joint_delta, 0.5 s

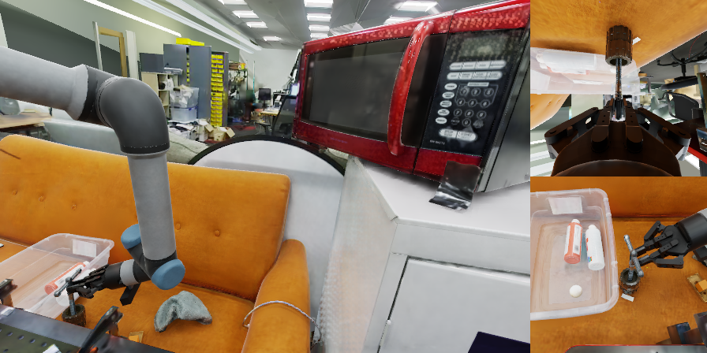R joints -212 16 71 -108 -53 15, 389 91 161, -31 91 -29, -95 -31 4, 16. Camera -121 -559 788, 93 17 -34, 21 -98 8

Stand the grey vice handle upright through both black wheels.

R500510488501500500484
